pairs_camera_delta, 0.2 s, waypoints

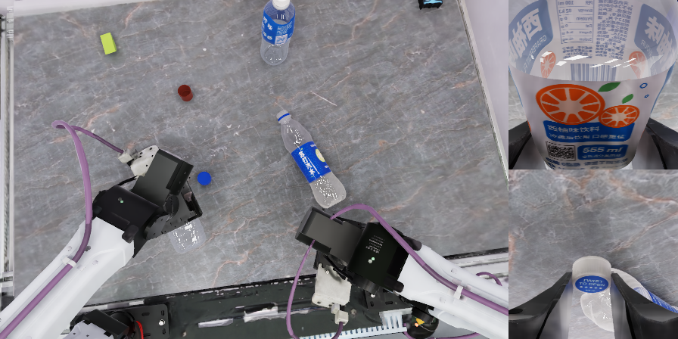R 164 119 663, -1 17 98, -97 -24 4, 29. L -154 93 676, -5 -1 100, 90 -43 4, 53. Camera 726, 0 -18 -98

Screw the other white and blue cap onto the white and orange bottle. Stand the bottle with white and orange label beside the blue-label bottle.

R: position x=-56 y=-6 z=-79 rotation rx=-1.2 ry=-12.1 rz=+4.7 grip=-6 | L: position x=+23 y=-62 z=-59 rotation rx=+27.5 ry=+0.4 rz=+13.5 grip=-14
